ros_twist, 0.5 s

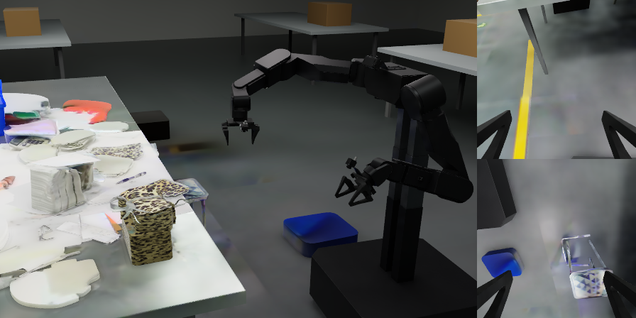R 667 -195 134, 1 0 -100, 99 -11 1, 99. L 427 266 52, 82 7 -56, 0 -99 -12, 99. Base. Camera 1241 1761 803, -26 -90 -34, -96 28 0

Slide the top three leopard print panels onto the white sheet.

right_twist: {linear: {x: 0.000, y: 0.000, z: 0.000}, angular: {x: 0.00, y: 0.00, z: 0.00}}
right_gripper: {position: 0.099}
left_twist: {linear: {x: 0.000, y: 0.000, z: 0.000}, angular: {x: 0.00, y: 0.00, z: 0.00}}
left_gripper: {position: 0.099}
cmd_vel: {linear: {x: 0.046, y: 0.016}, angular: {z: -0.019}}
